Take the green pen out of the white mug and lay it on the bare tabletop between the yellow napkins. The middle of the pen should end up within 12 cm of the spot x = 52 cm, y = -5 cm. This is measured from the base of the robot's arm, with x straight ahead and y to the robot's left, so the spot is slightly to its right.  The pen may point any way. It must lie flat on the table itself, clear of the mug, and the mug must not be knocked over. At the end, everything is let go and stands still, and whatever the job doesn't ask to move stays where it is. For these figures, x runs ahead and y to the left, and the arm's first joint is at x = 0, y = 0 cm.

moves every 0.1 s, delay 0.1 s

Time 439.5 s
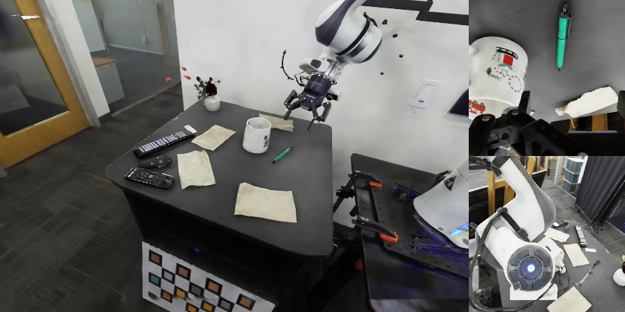C539 R554586394460581458572500431088e629450352

hold
hold
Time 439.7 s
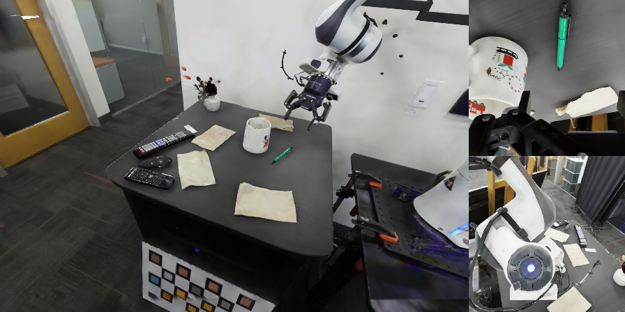C539 R554586394460581458572500431088e629450352

hold
hold
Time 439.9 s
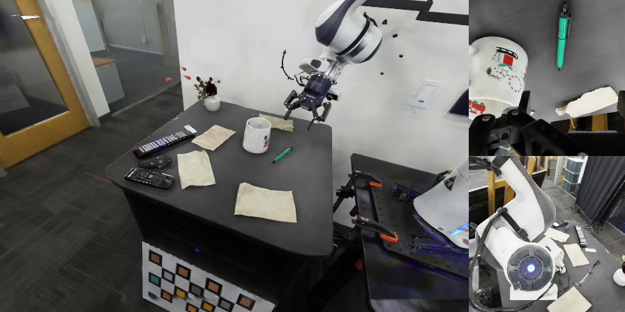C539 R554586394460581458572500431088e629450352

done
